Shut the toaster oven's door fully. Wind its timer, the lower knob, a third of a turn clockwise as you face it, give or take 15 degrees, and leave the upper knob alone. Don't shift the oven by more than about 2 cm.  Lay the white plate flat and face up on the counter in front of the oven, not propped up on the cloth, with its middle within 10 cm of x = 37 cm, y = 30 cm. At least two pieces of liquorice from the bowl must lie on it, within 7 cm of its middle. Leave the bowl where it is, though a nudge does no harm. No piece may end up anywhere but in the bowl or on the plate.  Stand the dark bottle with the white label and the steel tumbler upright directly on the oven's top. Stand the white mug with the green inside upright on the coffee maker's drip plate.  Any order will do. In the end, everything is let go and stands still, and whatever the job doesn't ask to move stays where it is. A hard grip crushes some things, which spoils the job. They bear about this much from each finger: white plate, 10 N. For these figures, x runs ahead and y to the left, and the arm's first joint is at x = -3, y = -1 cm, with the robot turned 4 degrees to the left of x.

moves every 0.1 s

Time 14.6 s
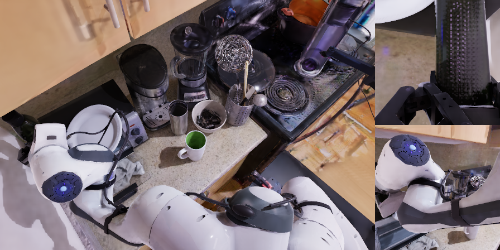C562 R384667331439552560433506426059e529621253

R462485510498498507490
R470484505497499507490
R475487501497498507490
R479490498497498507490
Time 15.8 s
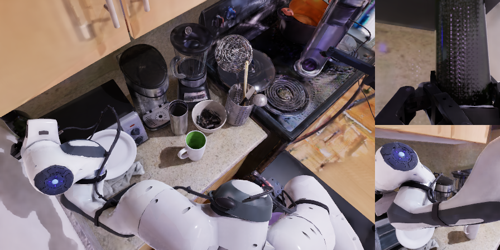C562 R377668335438551560433506426059e523627257

R490502495496499505490
R490502495496499505490
R490502495496499505490
R491502495496499505490
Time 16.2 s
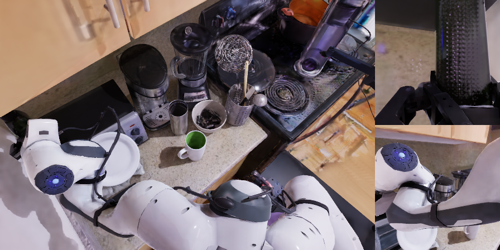C562 R376668335437550559433504426059e523628257

R493502496497499503490
R495502497497499503490
R496501497
R498501498
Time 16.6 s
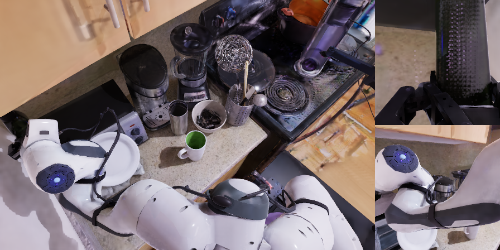C562 R374669334435550558433500425059e522629258

hold
hold
hold
R501501499500500500529
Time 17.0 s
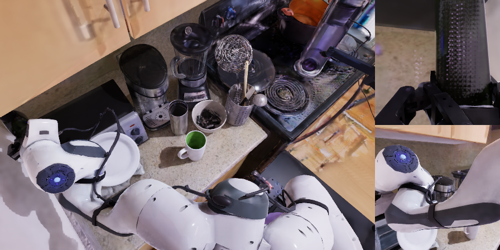C562 R374669334435550558434500425059e522629258

R501501499500500500529
R501501499500500500529
R502499500500500500522
R502497502501500500514
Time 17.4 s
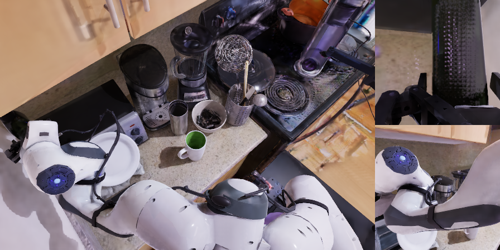C562 R374670333435550557434499425086e522629258

R503497503501501500505
R503497503
R503497503
R502498502
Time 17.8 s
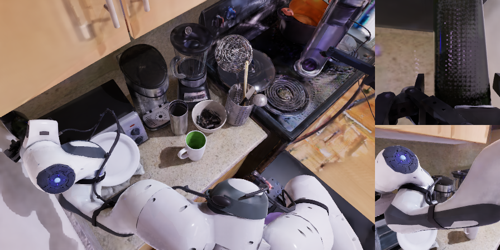C562 R374669334435550557434500425088e522629258

R502499500
hold
R501501498
R501502499
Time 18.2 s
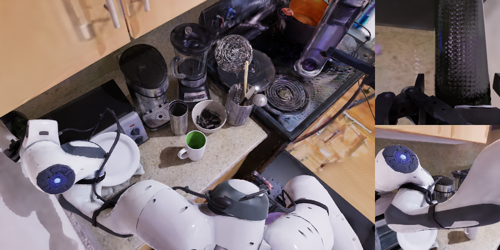C562 R374668333435549558434500425088e522629258

R501502500
R501501501
hold
R511500492
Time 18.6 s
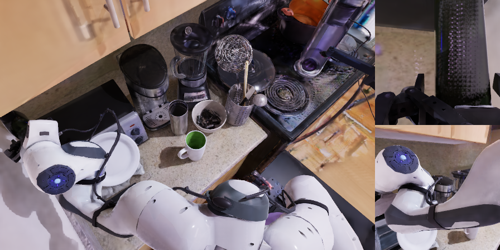C562 R375669333435549558433500425088e523629256

R521500482
R531499472
R537499466
R546500469495501498500
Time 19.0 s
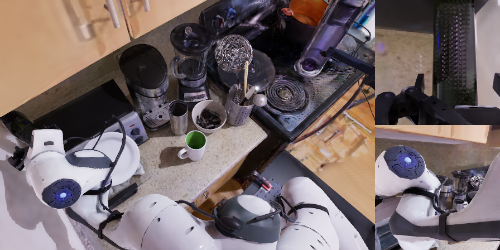C562 R381668327436548560432502426088e527625249

R552503475493504496500
R545505484492504495500
R548509491489508493500
R550512497487511490500
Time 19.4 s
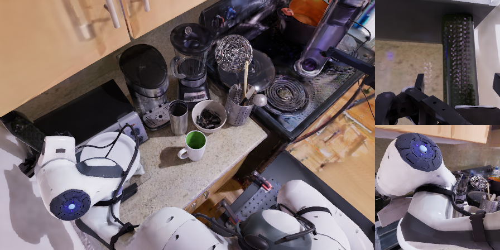C562 R393668323442554561428500431088e535619242

R543511498488510491500
R544510498487510491500
R547512498487512491500
R542512498488510492500
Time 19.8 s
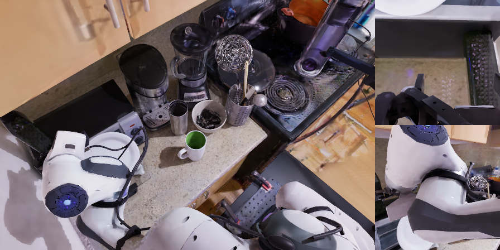C562 R405669324454564562419499441088e541613241

R543513500489511493500
R545515502490512494500
R547517505491514494500
R547519508494514495500
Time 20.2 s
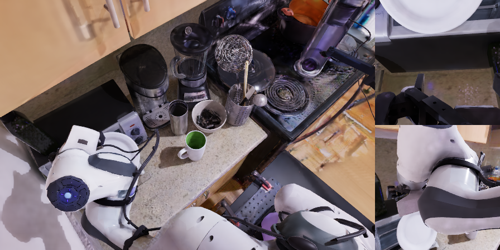C562 R418671327466571562412500453088e546610240

R546521511496514497500
R546522514498514497500
R534518510499511498500
R532518514502511499500
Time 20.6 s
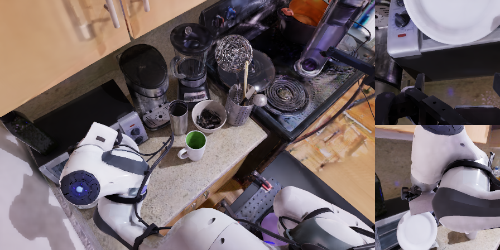C562 R430675332475573564407500464088e549609237

R532518517504512499500
R537520522507514499500
R528517517506510499500
R529517518507511499500
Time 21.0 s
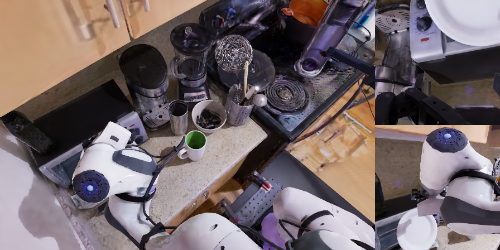C562 R439679337483571569403501476088e549611233

R530518520508511500500
R535520524509513501500
R527517519508510500500
R528518519508510500500
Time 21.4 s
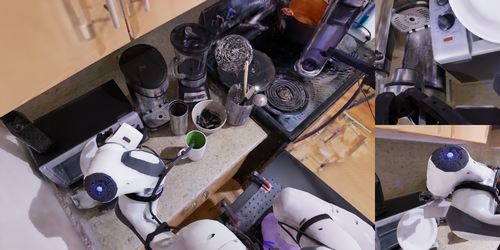C562 R448683344492567574401501488088e547616228

R530519520508511500500
R535521523509512500500
R527518518508509500500
R528519519508509500500
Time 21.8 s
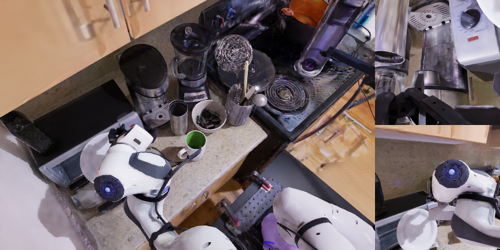C562 R457687349500562578400501499088e545621224

R531521520508510500500
R536524523508512499500
R528520519506509499500
R529522519506510498500
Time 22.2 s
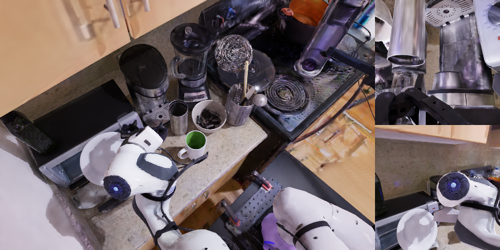C562 R467691354508558581401500510088e543627221

R531525519506511498500
R534529520505512498500
R530527517504510497500
R527525514504509497500
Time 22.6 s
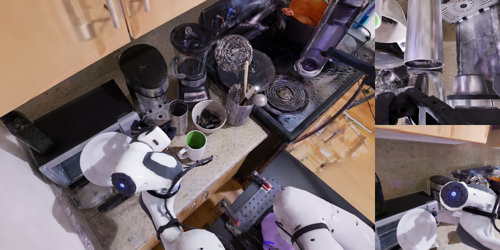C562 R475695359516555582402499520088e539632219

R524523512503508497500
R522522510503508497500
R520522509502507497500
R517520507502506497500
